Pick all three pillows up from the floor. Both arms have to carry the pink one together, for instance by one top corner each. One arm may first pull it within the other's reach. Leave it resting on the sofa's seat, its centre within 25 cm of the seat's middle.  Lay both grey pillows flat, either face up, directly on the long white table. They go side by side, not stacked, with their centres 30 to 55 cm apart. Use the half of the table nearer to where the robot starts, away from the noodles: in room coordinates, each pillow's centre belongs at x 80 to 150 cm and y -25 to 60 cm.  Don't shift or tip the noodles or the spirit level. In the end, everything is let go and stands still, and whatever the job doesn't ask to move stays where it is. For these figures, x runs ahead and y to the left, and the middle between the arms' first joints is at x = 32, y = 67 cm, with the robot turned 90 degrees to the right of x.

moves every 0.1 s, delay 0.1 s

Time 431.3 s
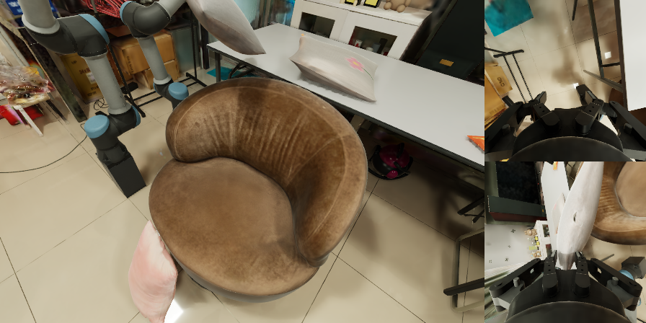C548 R453517477575554538454584471036 L446600643499600500554500416085

R541498569501492498490
R541501570501492498490
R542506569502492498490
R541509569502492497490
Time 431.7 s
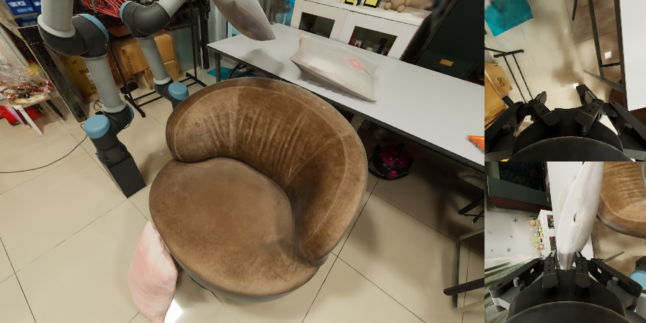C548 R469517505572551547460586468036 L446600643499600500554500416085

R542514568503492497490
R542517568503491497490
R541520565503491498490
R539522562502491497490
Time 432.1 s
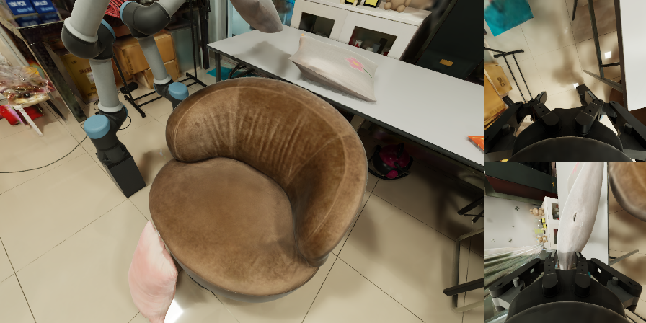C548 R482522526569547555466588467036 L446600643499600500554500416085

R536524557503492497490
R534525554503492497490
R532526550503493498490
R531527548502493499490
